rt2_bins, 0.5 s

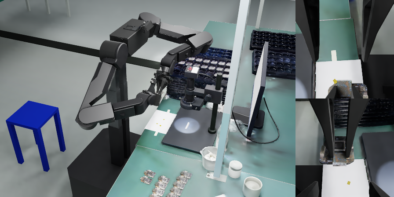R 323 -115 219, 1 89 -46, 100 -1 0, 49. L 318 -66 229, -1 -67 -74, -100 1 1, 13. Base. Camera 964 -1566 1295, -36 74 -56, 90 43 0

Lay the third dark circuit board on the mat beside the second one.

0 127 130 130 128 127 129 127 130 127 130 127 127 129 255 128 128 128
